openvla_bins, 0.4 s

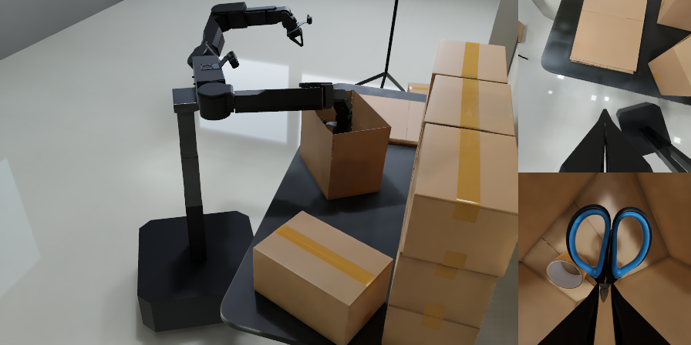R 367 -127 2266, 1 85 53, 38 -49 79, 17. L 208 -633 2506, 50 74 46, -8 57 -82, 0. Base. Camera 1297, 0 -83 -56

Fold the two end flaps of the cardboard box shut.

131 128 127 127 130 128 91 128 128 128 128 128 128 0 128 128 128
